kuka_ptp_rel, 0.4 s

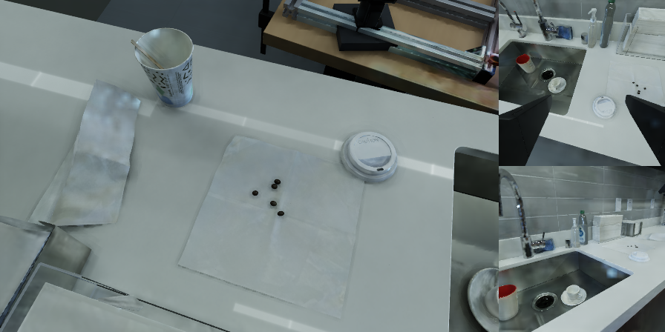R joints -6 84 109 -65 -3 1, 371 -32 276, 77 -3 -63, -8 -100 -5, 86. Camera 720 -320 516, -46 3 -89, 3 100 2

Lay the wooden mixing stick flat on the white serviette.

PTP_REL {A1 -19.73, A2 4.04, A3 -7.95, A4 14.52, A5 -5.91, A6 3.51}
